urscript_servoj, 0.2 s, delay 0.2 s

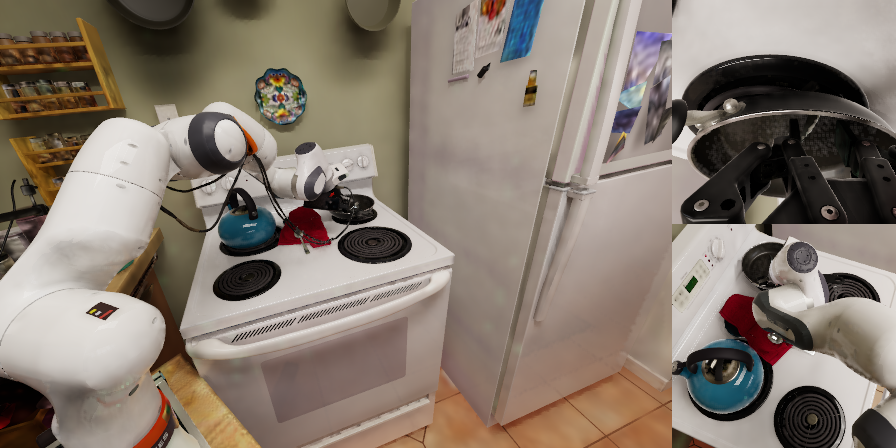R joints 25 42 -10 -86 10 163 -2, 817 231 40, 55 12 -83, -21 98 0, 34. Camera 39 -435 462, 67 60 -43, 64 -77 -9
servoj([0.4339, 0.7370, -0.1783, -1.5051, 0.1664, 2.8443, -0.0382])
rq_move(157)

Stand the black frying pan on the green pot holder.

servoj([0.4375, 0.7370, -0.1835, -1.4964, 0.1608, 2.8286, -0.0332])
rq_move(103)
